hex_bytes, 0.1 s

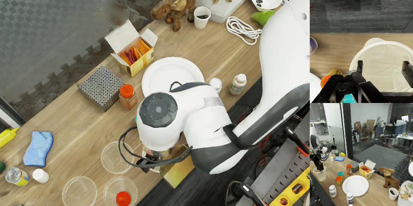R 15 858 221, 3 100 0, -71 2 -70, 58. Camera 989, 0 91 41, 100 0 0

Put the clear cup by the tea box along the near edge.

80080080080080080048B
